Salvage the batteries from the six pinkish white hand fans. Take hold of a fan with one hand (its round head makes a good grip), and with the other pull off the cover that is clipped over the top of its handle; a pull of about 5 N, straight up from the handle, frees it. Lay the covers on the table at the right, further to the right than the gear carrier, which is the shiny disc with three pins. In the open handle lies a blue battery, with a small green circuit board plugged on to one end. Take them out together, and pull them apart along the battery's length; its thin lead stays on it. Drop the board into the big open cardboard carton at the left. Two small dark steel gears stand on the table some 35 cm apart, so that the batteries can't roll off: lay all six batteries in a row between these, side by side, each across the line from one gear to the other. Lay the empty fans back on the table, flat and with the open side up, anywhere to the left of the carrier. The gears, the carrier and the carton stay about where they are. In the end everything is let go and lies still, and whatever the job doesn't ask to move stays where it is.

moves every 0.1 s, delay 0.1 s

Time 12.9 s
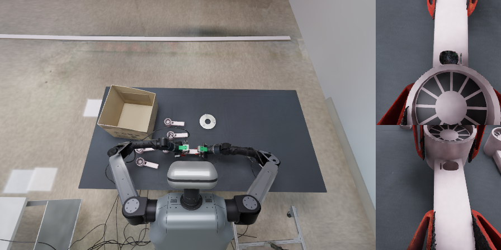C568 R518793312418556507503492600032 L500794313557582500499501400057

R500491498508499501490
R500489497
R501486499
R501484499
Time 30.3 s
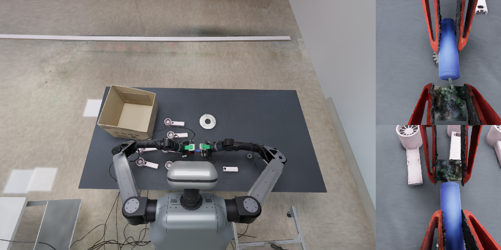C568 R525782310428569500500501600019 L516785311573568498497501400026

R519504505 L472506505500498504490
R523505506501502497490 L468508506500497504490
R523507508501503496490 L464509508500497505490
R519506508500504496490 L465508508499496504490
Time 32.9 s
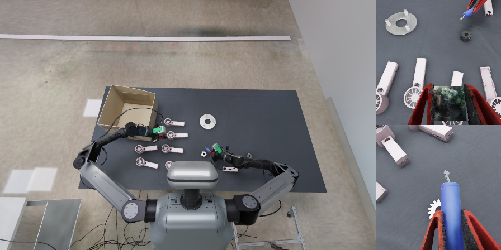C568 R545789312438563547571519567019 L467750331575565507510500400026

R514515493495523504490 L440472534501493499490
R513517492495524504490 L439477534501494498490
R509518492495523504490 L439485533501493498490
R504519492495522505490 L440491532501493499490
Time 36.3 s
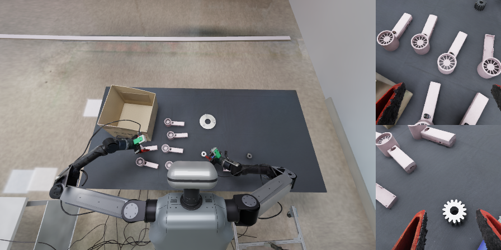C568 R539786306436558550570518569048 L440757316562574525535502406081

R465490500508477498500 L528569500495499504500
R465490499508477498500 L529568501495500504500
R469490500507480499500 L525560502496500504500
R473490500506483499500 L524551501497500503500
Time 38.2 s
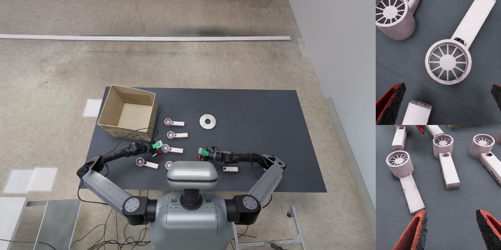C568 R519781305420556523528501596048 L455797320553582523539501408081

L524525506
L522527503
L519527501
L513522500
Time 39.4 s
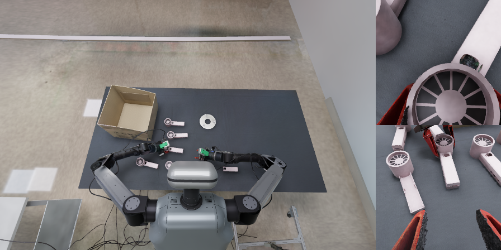C568 R519781305420556523528501596048 L465811324553582523539500408057

L500501499500500500460
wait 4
L500491499
L500482499
L503464500
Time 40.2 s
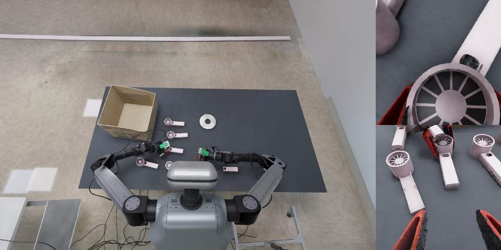C568 R519781305420556523528501596048 L465810323553582522538500408057

L504449505501501500490
L524452502502504499490
L543461498503505499490
L559477490503508499490
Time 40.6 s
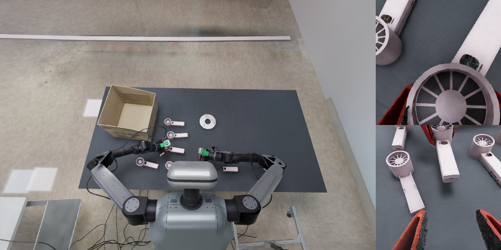C568 R519781305420556523528501596048 L469797321551584520538499407057

L568487487502510498490
L562493487501509497490
L555495487501508497490
L541496489501506498490
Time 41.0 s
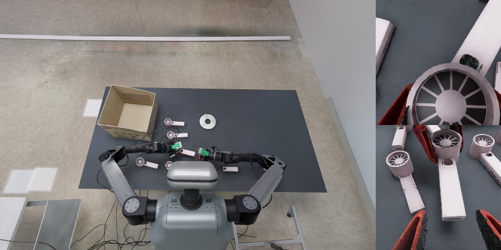C568 R519781305420556523528501596048 L489794316553583517529500404057

L533496491500505499490
L519496495
L510496499
L503497502
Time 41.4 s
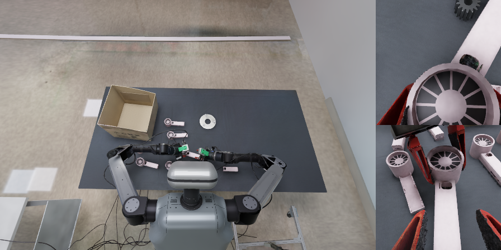C568 R519781305420556523528501596048 L499794312555583513524500403057

L501497502
L501497502
L501497502
L501497502
L501497502
L501498501
hold
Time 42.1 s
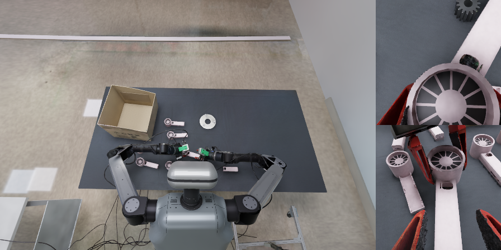C568 R519781305420556523528501596048 L499794313555582514524500403057

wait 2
R498508500
R496516501
R496523500
R496526498
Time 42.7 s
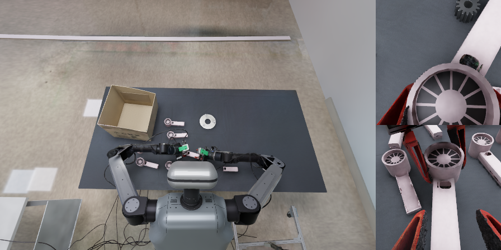C568 R518784306420555524528500596048 L499794313555582514524500403057

R497521498
R498515498
R498510499
R499508499
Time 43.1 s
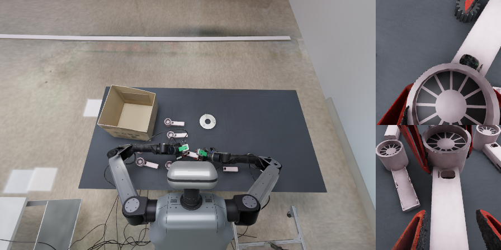C568 R517791306420555523528500596048 L499794313555582514524500403057

R500505499
R500503499
R500502499500501501460
R500502499500501501460
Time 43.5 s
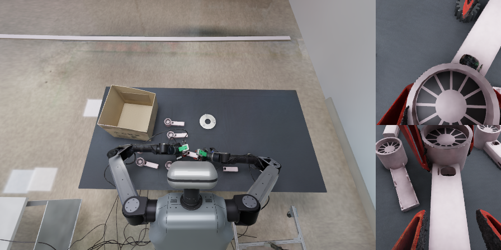C568 R517792306420555523528500596040 L499793313555582514524500403057

R501502499499500500468
R502502499499500499469
R501502500500501499469
R501501500500500500469
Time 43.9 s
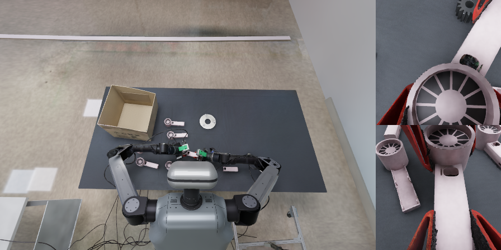C568 R516792306420555523528500596032 L499794313555582514524500403057

R501499499504500499490
R501497499508500497490
R501495499511500496490
R500494498512500497490
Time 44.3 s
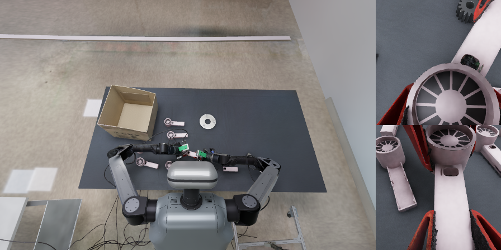C568 R517791306422555529528490595032 L500793314555582514524501403057

R500492498508500498490
R500491498
R501488500
R502485501
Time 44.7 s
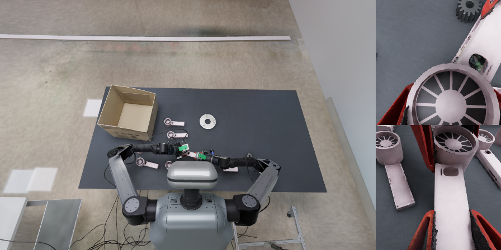C568 R517790305423555532528483595032 L499794313555582514524500403057

R505481499
R508478498
R506485500
R503494501
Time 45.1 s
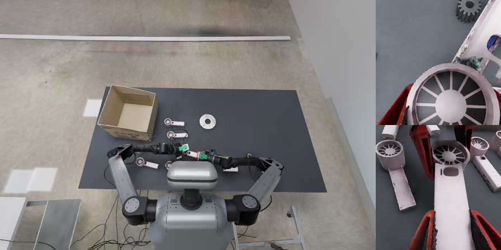C568 R519783305423555533528483595032 L499794313555582514524500403057

hold
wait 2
R500498499
hold
hold
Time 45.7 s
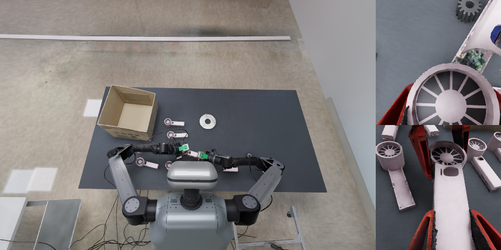C568 R519783304423555533528483595032 L499794313555582514524500403057

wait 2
R511500498
R523500495
R542503501499499500490
R554506509497497500490
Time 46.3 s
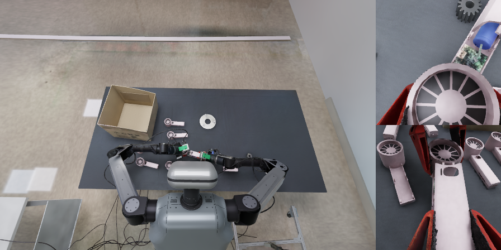C568 R524781303421553531526483595032 L499794313555582514524500403057

R563511527496498499490
R563511540497498499490
R560510546496499499490
R558509547495498500490
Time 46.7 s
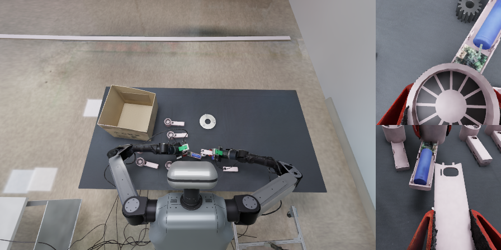C568 R545786310420555522518487598032 L499794313555582514524500403057

R559509550495497501490
R560508551495498502490
R555508549496498501490
R549510544497495500490
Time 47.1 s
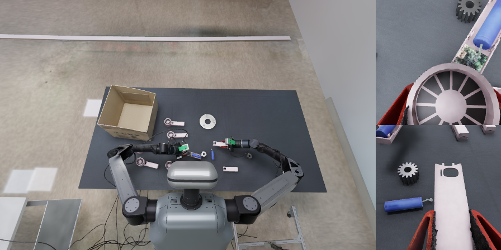C568 R569790327418556513512494599032 L499794313555582514524500403057

R541520541497495500490
R535530537497496501490
R517538523497496501490
R502543512496497500490
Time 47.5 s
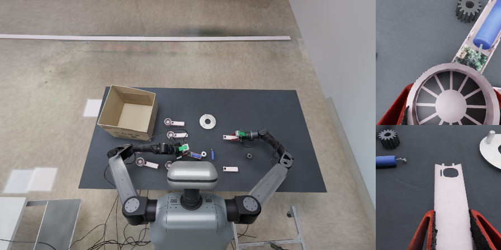C568 R589797341417556506505497600032 L499794313555582514524500403057

R493537502497497501490
R491529501
R492519500
R495513500
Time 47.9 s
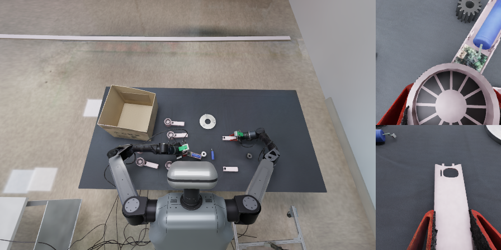C568 R589810343417556503503499600032 L499794313555582514524500403057

R496507499500499500514
R497504499500500500511
R498503499500500500509
R499503499
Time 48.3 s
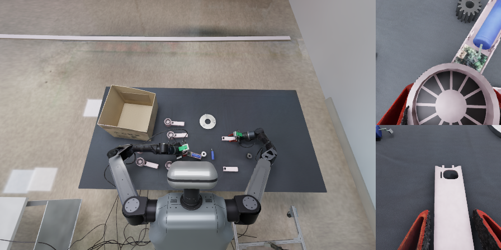C568 R588811344417556502502499600042 L499794313555582514524500403057

R500503499
R500502499
R499502499
hold
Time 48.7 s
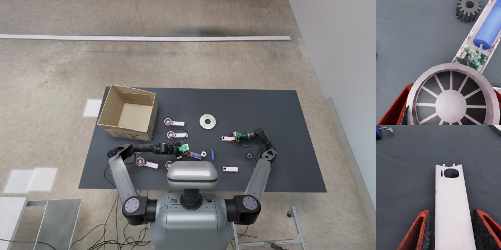C568 R589811343417556502503500600042 L499794313555582514524500403057

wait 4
R500488500
R500475500
R501456496500501498500
R501442495501504496500
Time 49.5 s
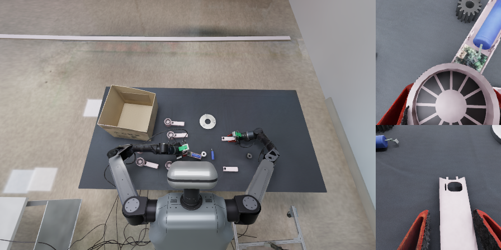C568 R585807342417555501502502600042 L499794313555582514524500403057

R487447479502505496490
R475460465502506496490
R464476453501504496495
R459486451501504496500
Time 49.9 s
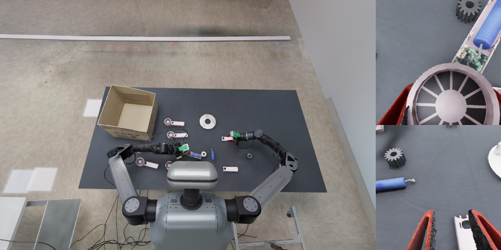C568 R575789334420560507511502599033 L499794313555582514524500403057

R455490451501504496500
R454492449501504497500
R452491450501503497500
R451492450501503497500
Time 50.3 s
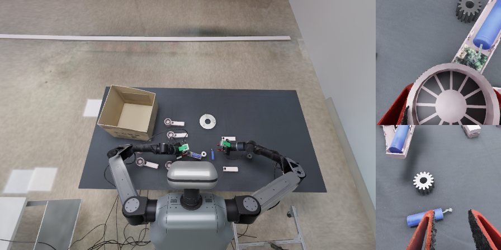C568 R556786316425565514520502598033 L499794313555582514524500403057

R445492462502503497500
R438493471501502497500
R438494486501500499500
R443495496501499500500
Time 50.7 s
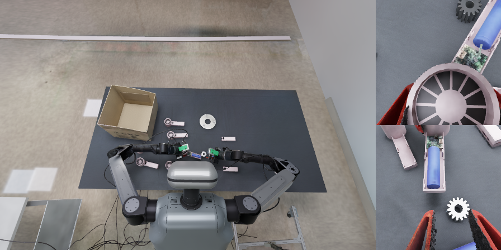C568 R536784303430569519528501596033 L499794313555582514524500403057

R458497503501500499500
R467496505501500499500
R482496504
R493497503
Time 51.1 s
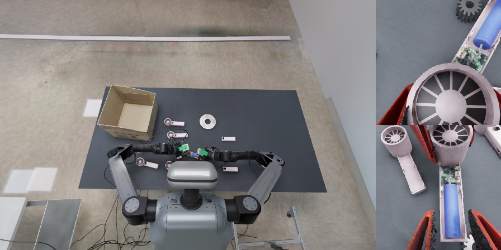C568 R521784303432570519528502596033 L499794313555582514524500403057

R500499503
R501499503
R501499503
R501499503
R501499502
R501499502
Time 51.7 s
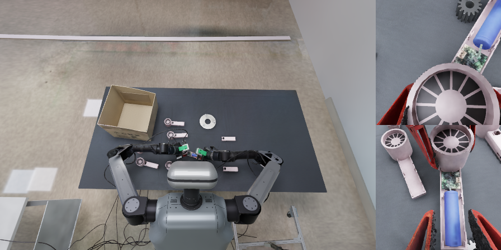C568 R520784304431570519528501596033 L499794313555582514524500403057

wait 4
R498511502
R496521504
R495525501
R494523496
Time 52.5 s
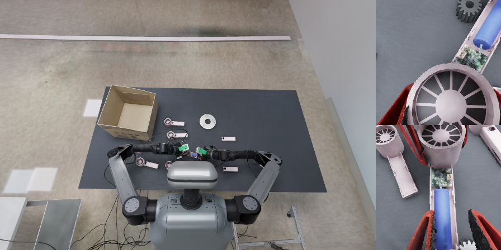C568 R520788307432571521530500595033 L499794313555582514524500403057

R496516496499499500493
R497510496499499500493
R497504498
R498502499
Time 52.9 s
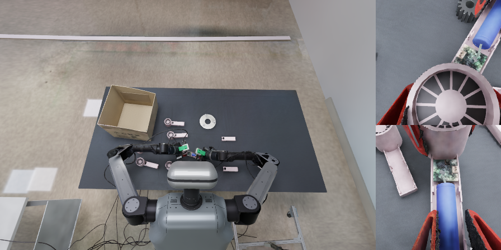C568 R519793306432571520530501596027 L499794313555582514524500403057

R498501498500499501474
R498501498500499501474
R499501499501499500482
R500501500501500500482
